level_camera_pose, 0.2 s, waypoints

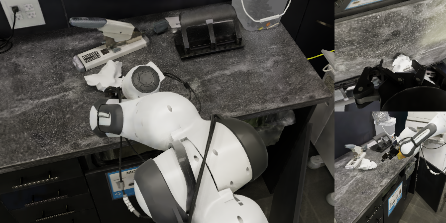R -132 940 802, -23 82 53, -97 -22 -8, 88. Camera 1036, 0 79 62, 100 0 0
R467735450477582553403478492088

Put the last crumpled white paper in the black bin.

R456739461482577561402482493088
